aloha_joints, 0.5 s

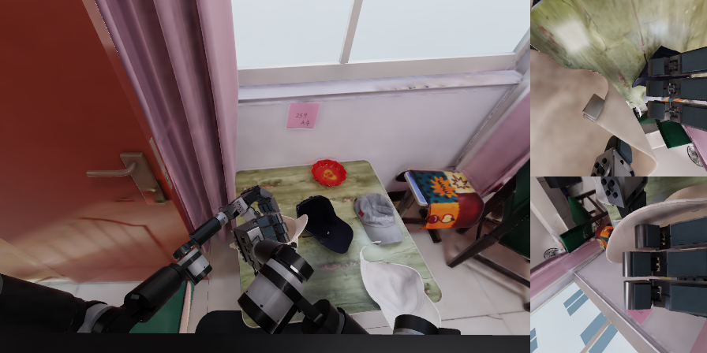R joints 114 -114 -124 -77 156 -81 113, 365 -70 446, 45 -88 -13, -85 -47 25, 0, tips -113 -76 121, -89 -85 107, -57 -91 105, -34 -107 99. L joints -95 -92 -98 46 -130 -36 -79, 491 -18 320, -56 -63 -54, 79 -19 -59, 54, tips -111 60 135, -115 121 136, -91 141 136, -68 160 129. Torso joints 23. Base. Camera 43 -2 1076, 66 1 -75, 1 -100 0
[-1.663, -1.607, -1.719, 0.795, -2.272, -0.624, -1.372, 0.47, -0.111, 0.060, 0.135, -0.115, 0.121, 0.136, -0.091, 0.141, 0.136, -0.068, 0.160, 0.129, 1.985, -1.985, -2.156, -1.345, 2.730, -1.418, 1.974, 0.00, -0.113, -0.076, 0.121, -0.089, -0.085, 0.107, -0.057, -0.091, 0.105, -0.034, -0.107, 0.099, 0.023, 0.000, 0.000, 0.000]

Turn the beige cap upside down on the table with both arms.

[-1.669, -1.634, -1.741, 0.740, -2.295, -0.655, -1.301, 0.46, -0.111, 0.060, 0.135, -0.115, 0.121, 0.136, -0.091, 0.140, 0.136, -0.068, 0.160, 0.129, 1.985, -1.985, -2.156, -1.345, 2.730, -1.418, 1.974, 0.00, -0.113, -0.076, 0.121, -0.090, -0.085, 0.107, -0.057, -0.091, 0.105, -0.034, -0.107, 0.099, 0.023, 0.000, 0.000, -0.001]
